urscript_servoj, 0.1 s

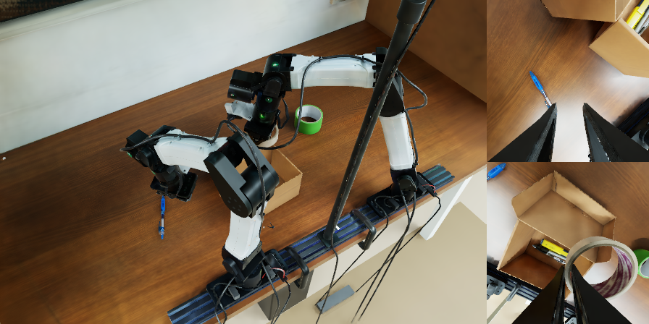R joints 49 113 104 -72 2 11, 278 58 170, 13 11 -99, 59 -81 -1, 9. L joints 20 85 59 -61 14 69, 253 298 115, 12 -22 -97, -76 -65 5, 35. Camera -395 496 1045, 55 -32 -77, -50 -86 0
servoj([0.8603, 1.9636, 1.8082, -1.2537, 0.0404, 0.1950]) # right
rq_move(230) # right
servoj([0.3469, 1.4772, 1.0226, -1.0695, 0.2484, 1.2105]) # left
rq_move(158) # left

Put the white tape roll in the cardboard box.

servoj([0.9350, 1.9001, 1.7214, -1.2156, 0.0725, 0.2906]) # right
rq_move(255) # right
servoj([0.4335, 1.5117, 0.9920, -0.9975, 0.2444, 1.2118]) # left
rq_move(156) # left
